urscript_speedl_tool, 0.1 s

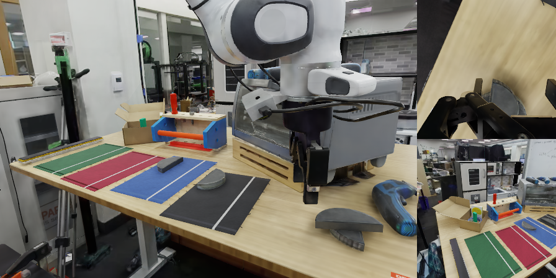R 157 225 426, 1 100 1, 9 -1 100, 72. Camera 305, -1 28 96, 100 5 0

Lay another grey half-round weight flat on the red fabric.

speedl(in_tool([-0.085, 0.001, -0.003, -0.04, 0.00, 0.16]), a=5)
rq_move(38)
